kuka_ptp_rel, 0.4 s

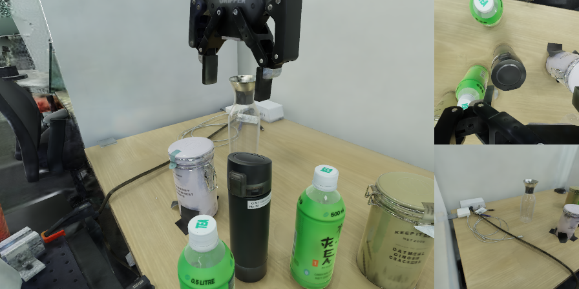R joints -5 -24 -21 -144 -7 118 -21, 353 -175 316, -6 6 -100, 2 100 6, 88. Camera 123 -399 404, 59 67 -45, 73 -68 -5

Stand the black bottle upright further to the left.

PTP_REL {A1 -0.10, A2 2.85, A3 -0.80, A4 -1.77, A5 -0.06, A6 6.11, A7 -0.64}
